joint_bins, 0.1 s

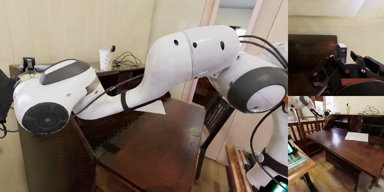R joints 37 62 -18 -51 -92 129 -150, 891 303 267, 91 -41 -1, 1 0 100, 57. Camera 347 590 417, 33 -88 -33, -91 -40 15

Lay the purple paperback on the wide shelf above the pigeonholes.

133 120 126 114 126 126 134 163
